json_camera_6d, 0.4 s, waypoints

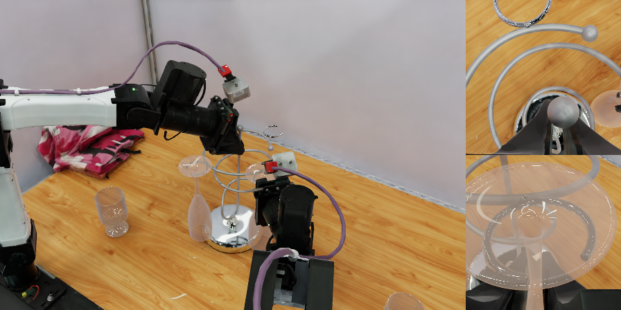R 59 79 921, -26 -57 78, 96 -16 21, 9. L 15 -20 927, 85 16 51, 33 59 -73, 6. Camera 820, 0 -78 -62
{"right": {"position": [0.059, 0.079, 0.921], "rotation": [-0.007, -0.808, -0.589, 0.964, -0.161, 0.209], "gripper": 0.009}, "left": {"position": [0.015, -0.020, 0.927], "rotation": [0.418, -0.788, -0.451, 0.329, 0.594, -0.734], "gripper": 0.006}}

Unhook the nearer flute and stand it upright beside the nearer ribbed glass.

{"right": {"position": [0.095, 0.113, 0.869], "rotation": [0.132, -0.846, -0.517, 0.939, -0.060, 0.338], "gripper": 0.000}, "left": {"position": [0.015, -0.020, 0.927], "rotation": [0.418, -0.788, -0.451, 0.329, 0.594, -0.734], "gripper": 0.000}}
